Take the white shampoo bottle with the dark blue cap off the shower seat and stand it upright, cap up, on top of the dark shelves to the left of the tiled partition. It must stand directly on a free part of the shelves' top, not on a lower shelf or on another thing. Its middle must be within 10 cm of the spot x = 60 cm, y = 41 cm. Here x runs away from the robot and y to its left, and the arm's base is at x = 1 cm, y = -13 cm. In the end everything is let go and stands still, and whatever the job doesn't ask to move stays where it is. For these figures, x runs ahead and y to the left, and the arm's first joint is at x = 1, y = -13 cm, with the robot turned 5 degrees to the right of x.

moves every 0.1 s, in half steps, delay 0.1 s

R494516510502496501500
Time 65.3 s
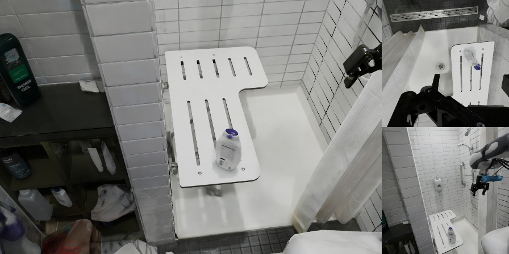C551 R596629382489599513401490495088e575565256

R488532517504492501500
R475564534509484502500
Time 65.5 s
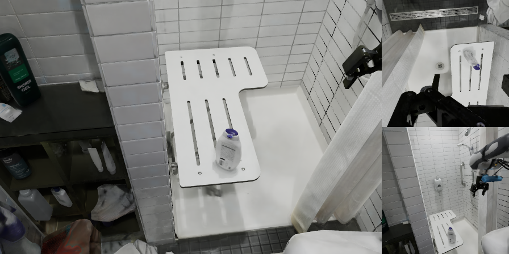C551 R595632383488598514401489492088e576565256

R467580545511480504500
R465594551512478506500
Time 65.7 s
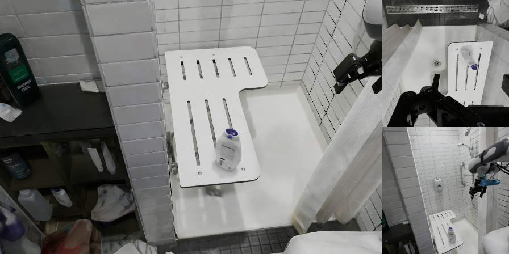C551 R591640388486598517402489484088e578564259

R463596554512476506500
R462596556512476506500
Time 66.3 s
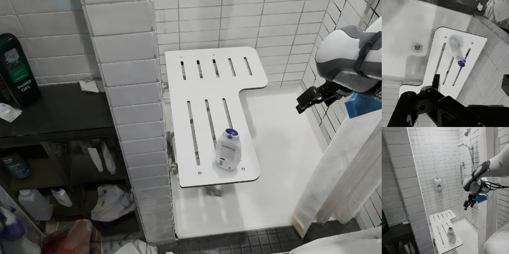C551 R579670404475594524411488456088e583558282

R462596556513476505500
R462596556513476505500
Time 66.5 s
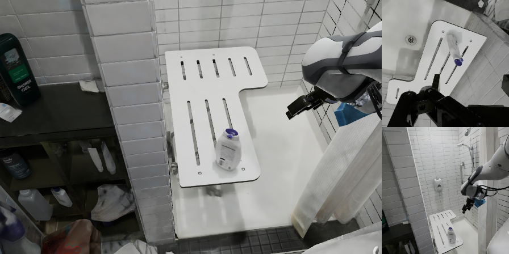C551 R575681409472592526416489448088e582558294

R464594558513476505500
R465594560513476505500
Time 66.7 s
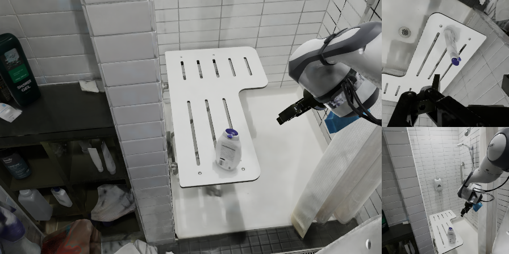C551 R571691414468591527421490440088e576559308

R465596561513474505500
R463596562514474507500
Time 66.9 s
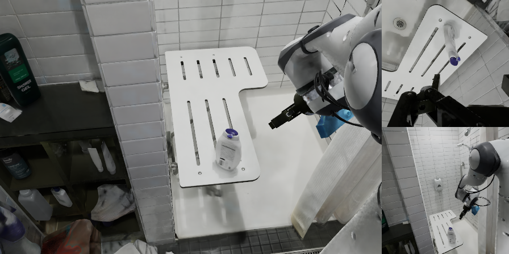C551 R567701419464589527428492432088e566563322

R462596558514476507500
R464592556514476507500
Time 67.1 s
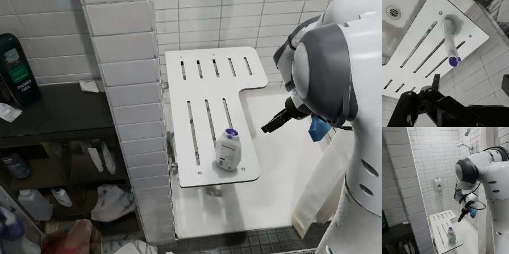C551 R563711425459587528435493425088e559570334

R464592558513476505500
R466588555512478506500
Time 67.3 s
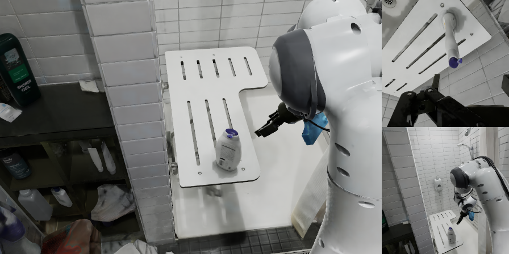C551 R559721430455585527442496418088e555577343

R467584551511480504500
R478560538509486504500
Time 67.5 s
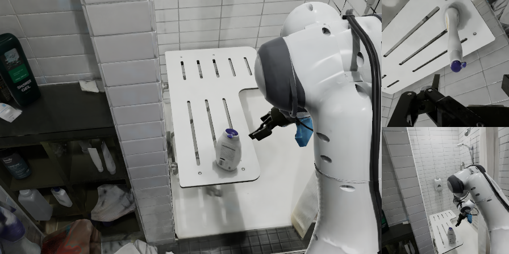C551 R555730435452583527449498414088e553585351

R484540528507490503500
R493514514504496501500
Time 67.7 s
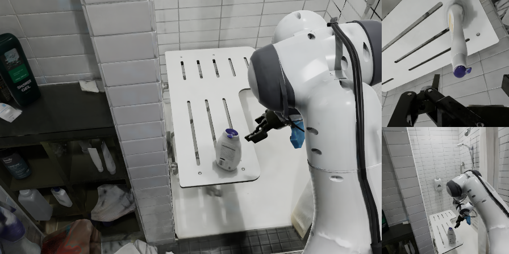C551 R554735438450582527452499412088e553589355

R497502507
hold
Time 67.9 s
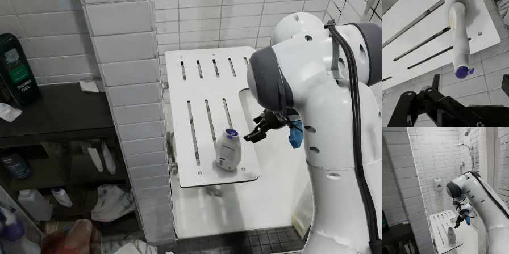C551 R553735438450582527452500412088e553590355

hold
hold
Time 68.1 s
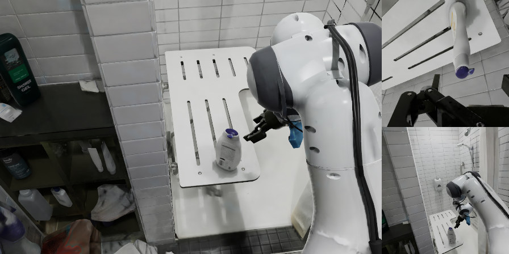C551 R553735438450582527452500412088e553590355

R491516504
R482532510
R470560519
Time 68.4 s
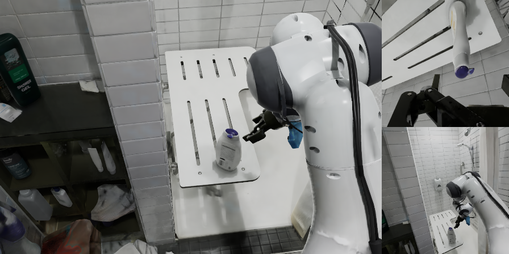C551 R551738439450582527452500412088e552593357

R463574527
R461574527
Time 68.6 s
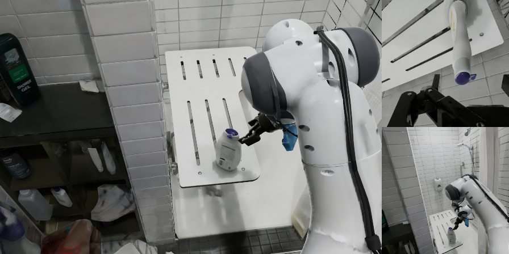C551 R547745441450582527452500412088e550598360

R465566527
R472548523
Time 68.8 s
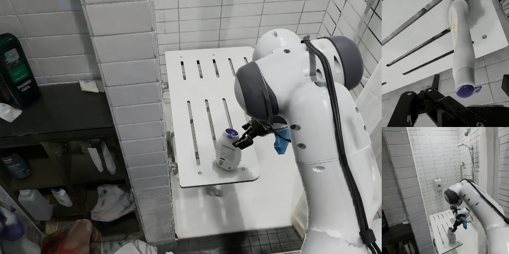C551 R543752443450582527452500412088e548604362

R480540519
R483530514500500500460
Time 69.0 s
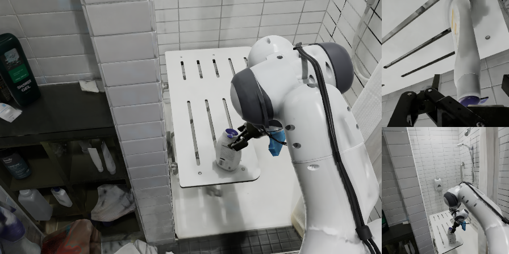C551 R541756445450582527452500412088e547608364

R485528514500500500460
R492518508500500500460
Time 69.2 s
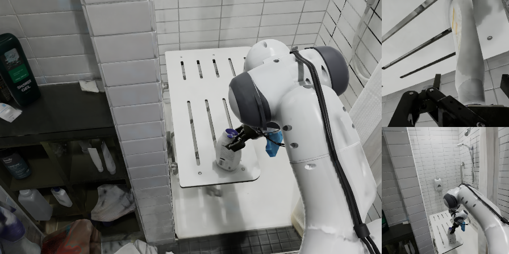C551 R539759446450582527453500412075e547611365

R499508504500500500460
R503500503500500502460
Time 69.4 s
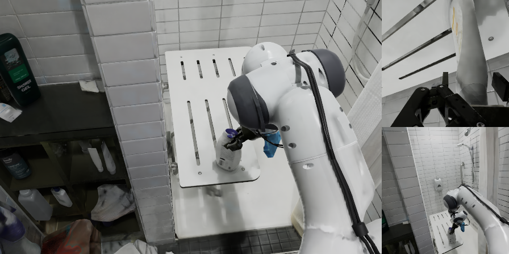C551 R539760446450582527453500412056e547612365

R501498504500500502460
R500500502500500500460
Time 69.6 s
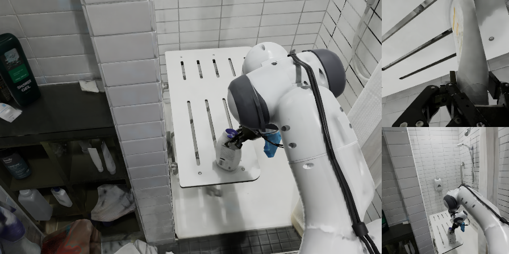C551 R539760446449582527453500412040e547612365

R500500500500500500461
R500500500500500500461
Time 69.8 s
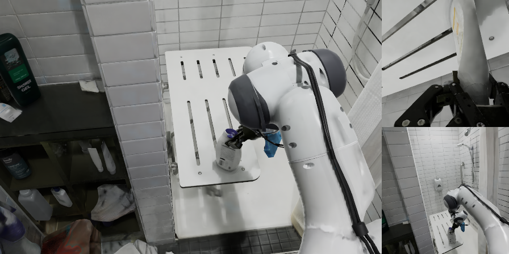C551 R539760446450582527453500412039e547612365

R500500500500500500461
hold
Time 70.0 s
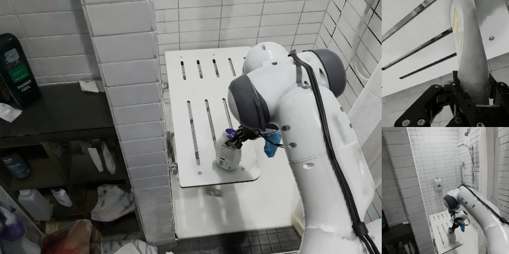C551 R539759446450582527453500412039e547611365

R500482500
R500462498
R498422490
R494396483
